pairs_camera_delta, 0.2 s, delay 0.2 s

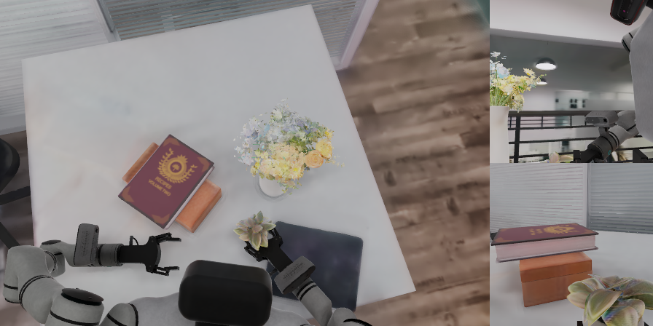R 33 198 1175, -58 -58 57, 79 -57 23, 62. L -174 222 1045, 99 -4 -15, -1 94 -35, 64. Camera 1234, 2 -35 -94

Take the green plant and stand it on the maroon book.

R: position x=-23 y=+2 z=-38 rotation rx=+0.1 ry=-4.1 rz=-10.7 grip=-41 | L: position x=+0 y=+0 z=+0 rotation rx=+0.0 ry=+0.1 rz=+0.0 grip=-1
